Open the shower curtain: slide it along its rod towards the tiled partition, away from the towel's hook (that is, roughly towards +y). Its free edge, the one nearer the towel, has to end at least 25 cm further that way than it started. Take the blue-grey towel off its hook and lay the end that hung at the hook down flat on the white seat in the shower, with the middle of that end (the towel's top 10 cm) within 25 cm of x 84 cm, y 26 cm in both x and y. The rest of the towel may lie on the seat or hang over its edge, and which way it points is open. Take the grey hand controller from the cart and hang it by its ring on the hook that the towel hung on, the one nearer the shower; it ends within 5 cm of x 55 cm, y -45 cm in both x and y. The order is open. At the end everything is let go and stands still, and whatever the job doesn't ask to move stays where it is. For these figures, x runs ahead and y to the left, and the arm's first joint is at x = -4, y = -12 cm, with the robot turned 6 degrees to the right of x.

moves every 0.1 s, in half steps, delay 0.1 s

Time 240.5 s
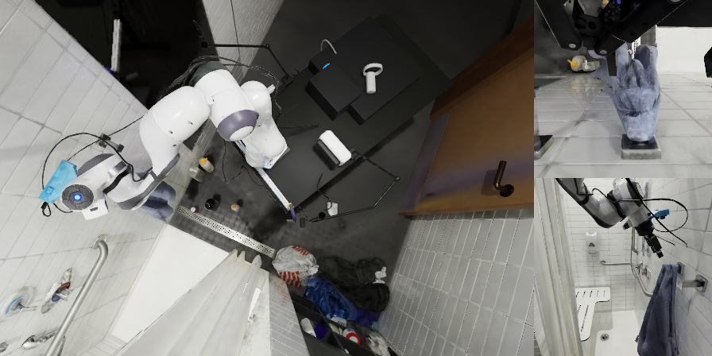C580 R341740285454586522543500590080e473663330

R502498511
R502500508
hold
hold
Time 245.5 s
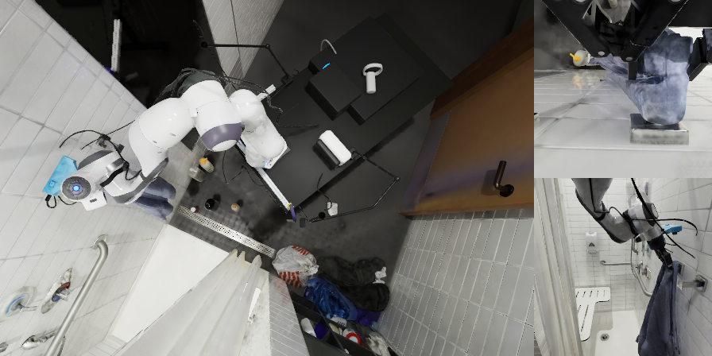C580 R330756293456587523542498591047e463666325

R618428425496502505490
R621436405492506502490
R616442389488510500490
R600450361481516495490
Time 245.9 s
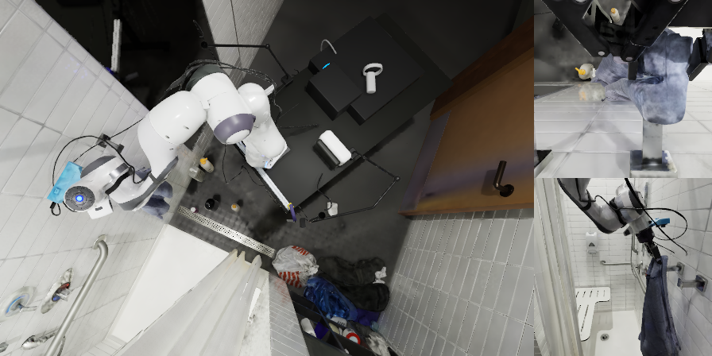C580 R344748286460588525545495589047e471663328

R588458336475524489490
R572466341476534479490
R548472347476542475490
R531478350477544472490
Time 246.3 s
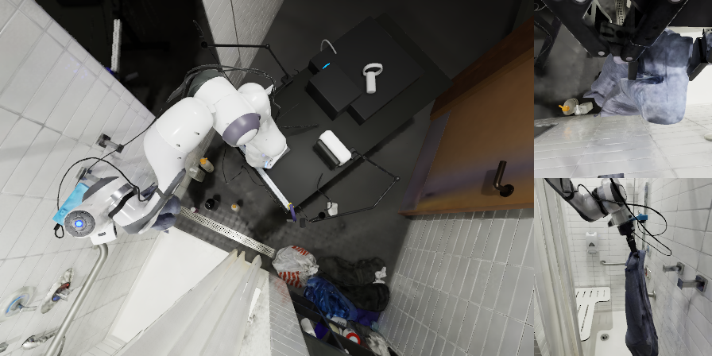C580 R359744262470594517553502585047e472664324

R523484348477546472490
R524486345478544474490
R527486343478542474490
R532486343479540475490
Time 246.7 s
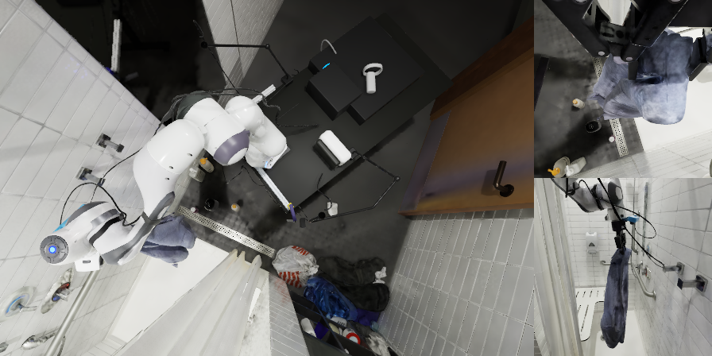C580 R365745238488599507569503572047e464670312

R534486347478538478490
R537488347477536481490
R539488348478534482490
R544490348477532483490
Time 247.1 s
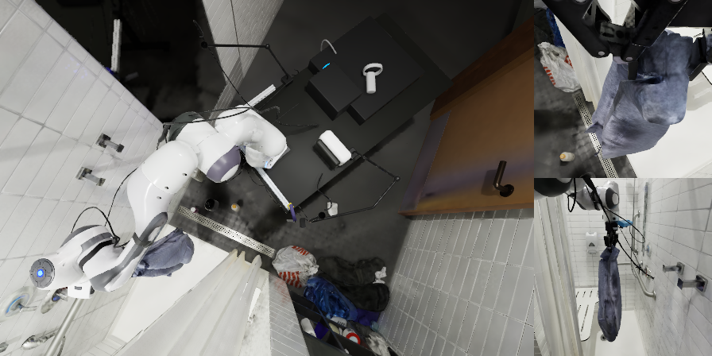C580 R370747217500600496579502561047e457677303

R548490347477530483490
R546492348476530486490
R543494346474530487490
R542494344472530488490
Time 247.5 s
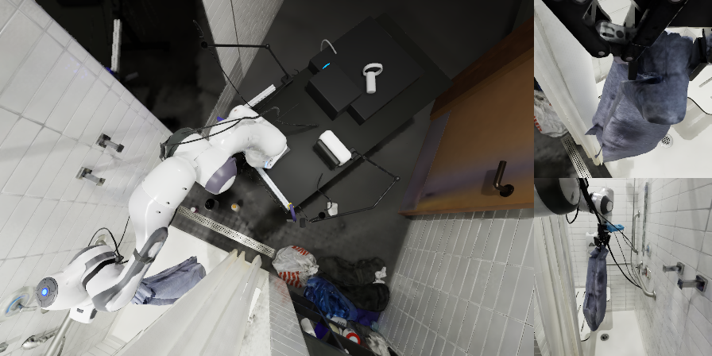C580 R379750191509598482587501549046e453685294

R542494342472530488490
R542496342472530488490
R541496340472530488490
R535516360476526491490
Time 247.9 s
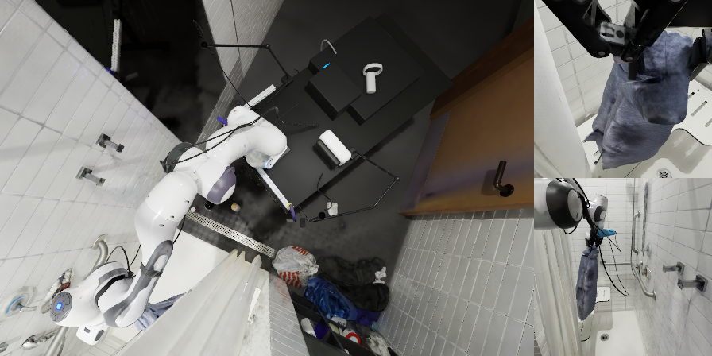C580 R386753172513594469592500539046e452692287

R527536378482520492490
R513564419488514495490
R502580448495508499490
R495586484
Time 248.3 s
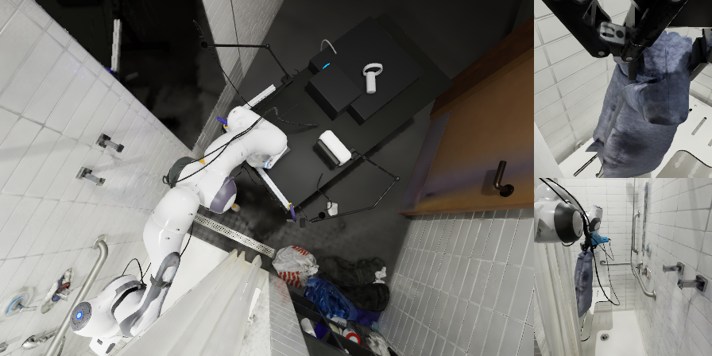C580 R391765153514590460595499532047e451702280

R493584508499502503490
R497576543
R509584576503496501490
R519588605504496500490
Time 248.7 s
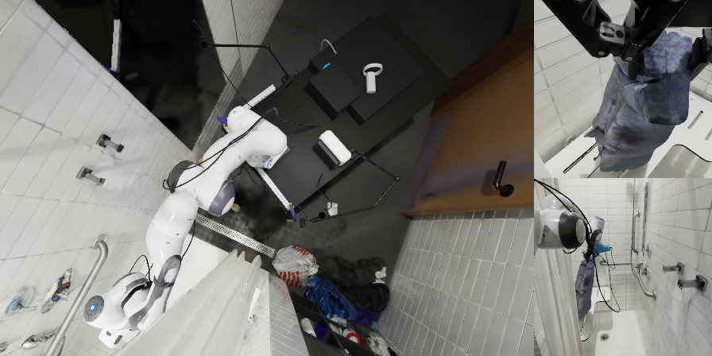C580 R388778153513590458595501530047e449707278

R524574622506494499490
R531566634506494499490
R535556637504494500490
R538554638503494501490
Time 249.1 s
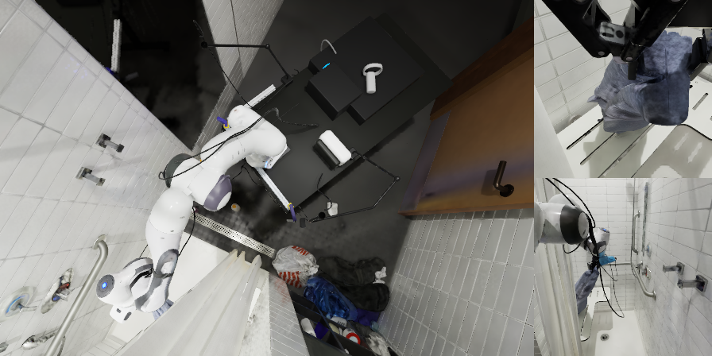C580 R385797168514591460595500531047e447701283

R540556637503494501490
R540566625503494501490
R540574613504494502490
R540582590504494502490
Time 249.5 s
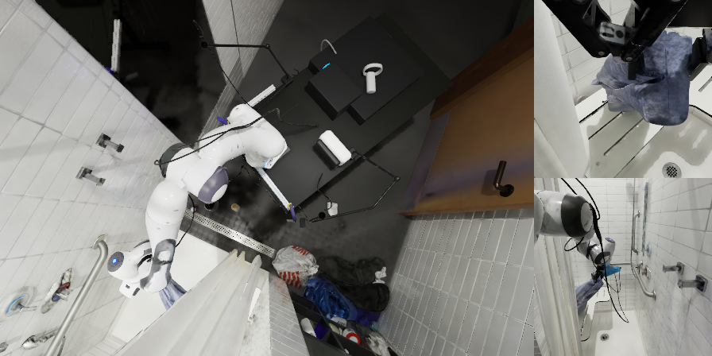C580 R385810185514591461594499533047e445696289

R542588568503494501490
R539594540
R535604517
R530610496
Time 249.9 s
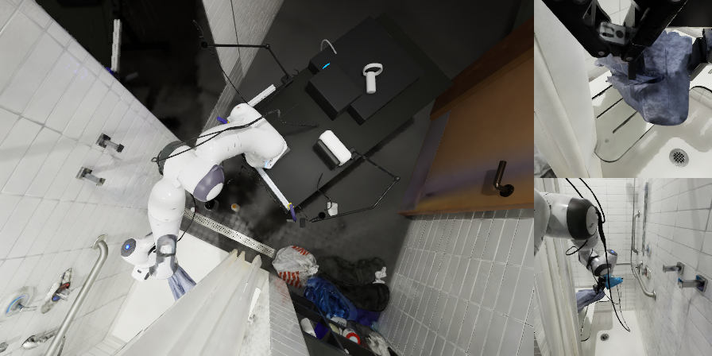C580 R388826196515592463594498534047e442699290

R527612482
R522610471
R516610463
R512610456
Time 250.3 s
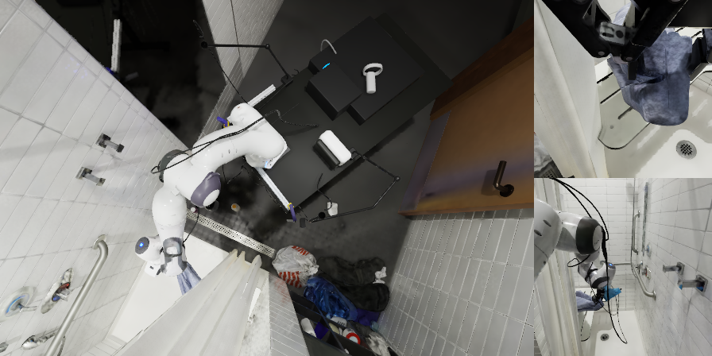C580 R392846197515592465594498534047e438710286

R511610452498500504490
R513604446
R514598441
R518590434500502507490
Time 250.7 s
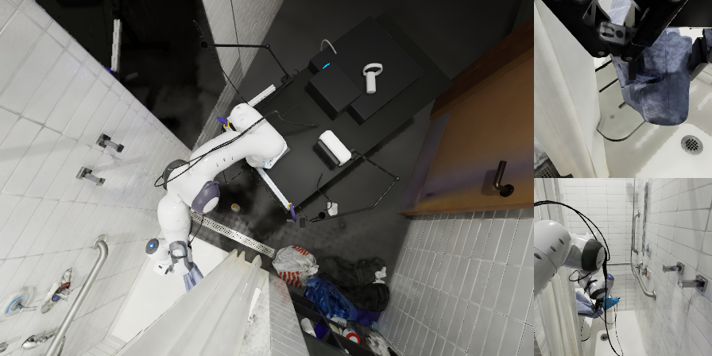C580 R394864194516592465594497533047e436725281

R518584432501502506490
R521578428502504508490
R522574425505506509490
R525574423505508509490
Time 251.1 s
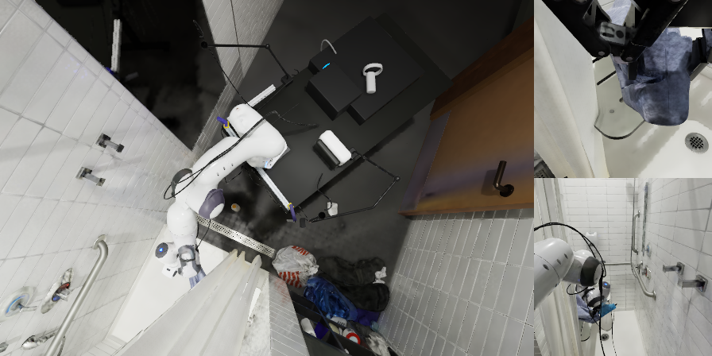C580 R398879188515592465595497531046e438739277

R527572422507508508490
R533568425507512508490
R539566431507516508490
R553560439508520507490
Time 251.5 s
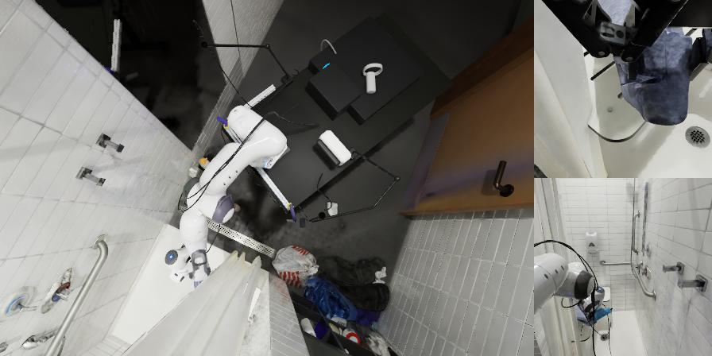C580 R402889181512593466597497526046e444752273

R564556447508524507490
R573548451509528508490
R574540453508532509490
R572532454505534509490
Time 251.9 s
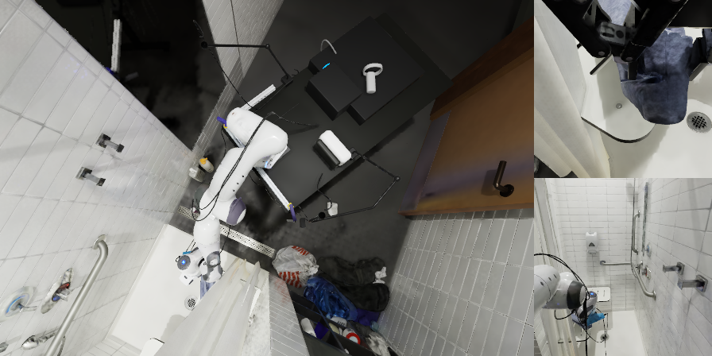C580 R411900177508595469599496513046e453764270

R571530459504536507490
R554524466504532507490
R541518472501528506490
R524506474500518504490
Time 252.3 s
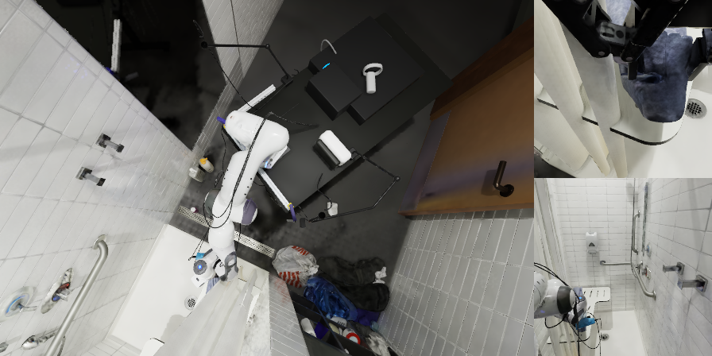C580 R423907173501596472600498495046e464771268

R515498478499510503490
R506496483
R506496487
R507496489
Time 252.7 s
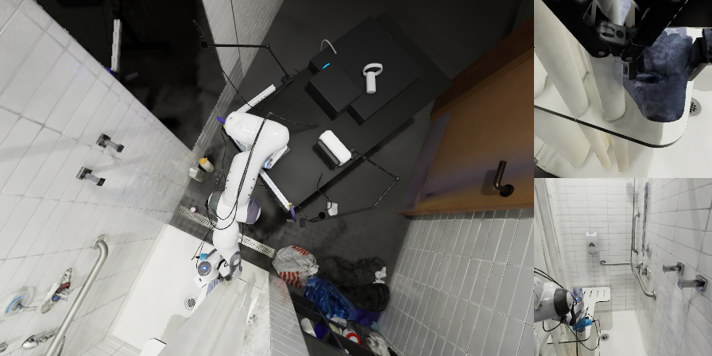C580 R424908171498596472600499490046e467774268

R508498491
R509500492
R511502496
R511506503
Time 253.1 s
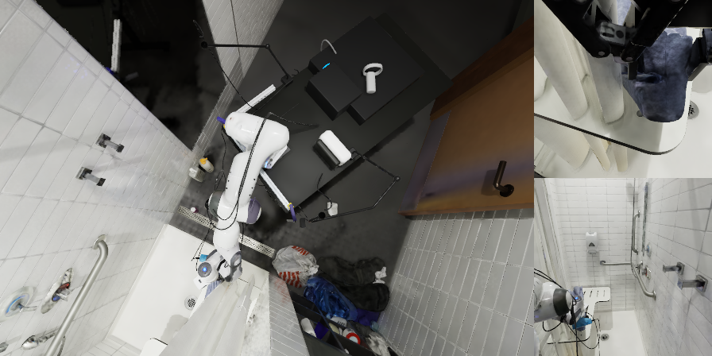C580 R424906169497596471599500489046e467774268

R508512509
R503512512
R501512513
R501512513
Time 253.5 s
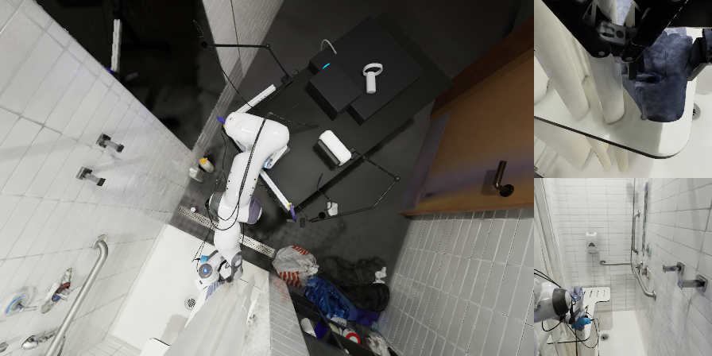C580 R425906169497596471599499489046e468774268

R501512513
R500512512
R500510512
R499510510
R499508510
R498506508
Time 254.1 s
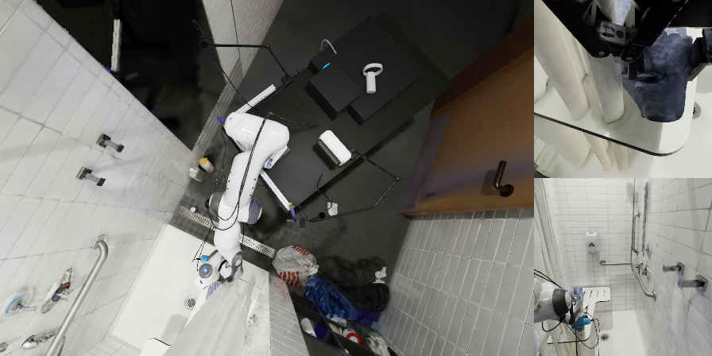C580 R425906169497596472599500489046e468774268

R498506508
R497504506
R495500503
R496498500
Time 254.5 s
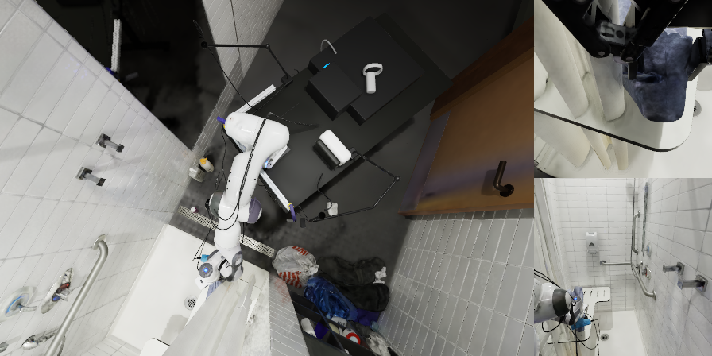C580 R426908170498596472599499489046e468775268

R497498499
hold
hold
hold
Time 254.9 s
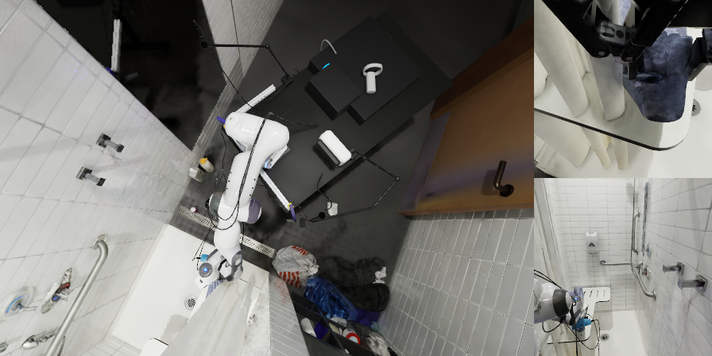C580 R425908170497596472599500489046e468775268

hold
R501496497498500501514
R501496497498500501514
R498496497498500501514
R498492492498500501507
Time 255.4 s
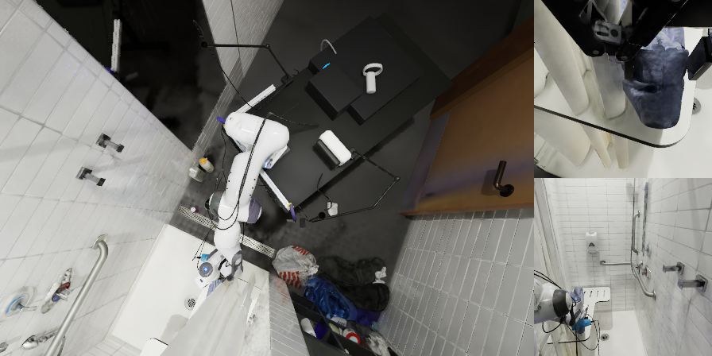C580 R426909171498596473599499489057e468775268

R496486489
R496486489
R496486489
R496484486
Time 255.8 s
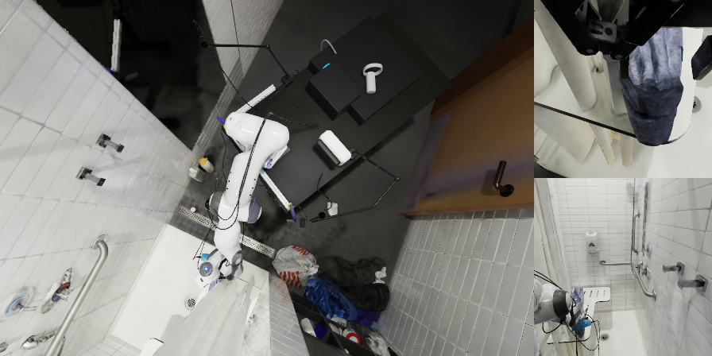C580 R426909172498596473599499489061e468775268

R496482486
R495482484
R496482486
R497484488
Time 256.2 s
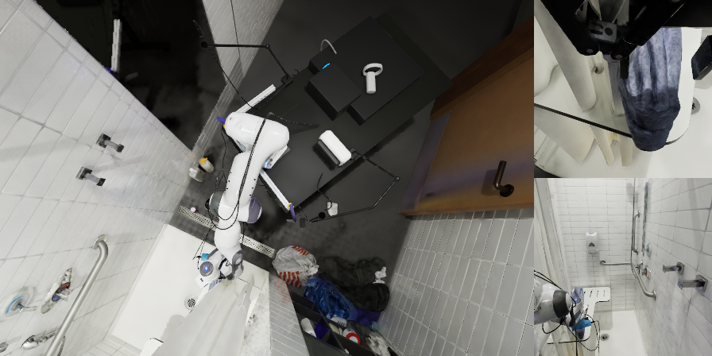C580 R425909172497596472599500489061e468775268

R499486491
R490476506500496500500
R481466523500494500500
R464444546500488500500
